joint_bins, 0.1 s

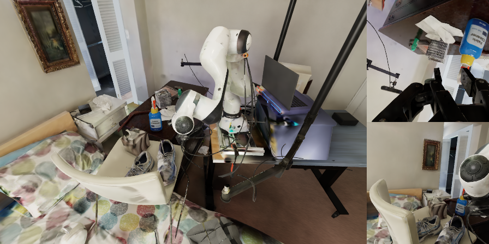R joints 36 16 24 -111 -39 74 129, 349 260 313, 12 -84 -53, 88 34 -34, 30. Camera 285 1052 902, 4 -79 -62, -100 -5 0

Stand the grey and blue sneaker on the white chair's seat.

128 127 128 127 128 128 128 91
